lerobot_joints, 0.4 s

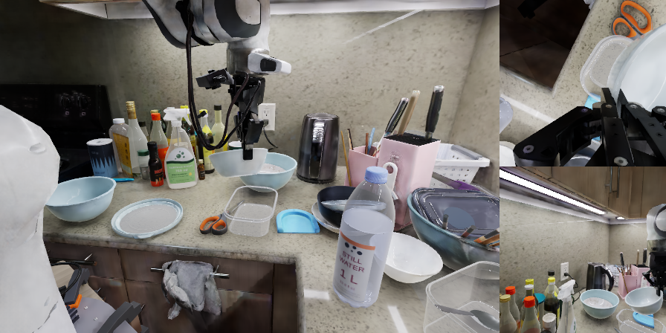R joints 12 -12 -13 -138 -5 122 38, 445 -23 217, -7 -4 -100, 56 82 -7, 6. Camera -10 -354 400, 76 54 -36, 58 -81 0
{"j1.pos": 11.5, "j2.pos": -11.8, "j3.pos": -13.0, "j4.pos": -138.0, "j5.pos": -5.5, "j6.pos": 122.4, "j7.pos": 38.0, "grip.pos": 7}

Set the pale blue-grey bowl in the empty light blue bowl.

{"j1.pos": 14.4, "j2.pos": -19.1, "j3.pos": -8.5, "j4.pos": -145.3, "j5.pos": -5.6, "j6.pos": 124.0, "j7.pos": 42.4, "grip.pos": 0}
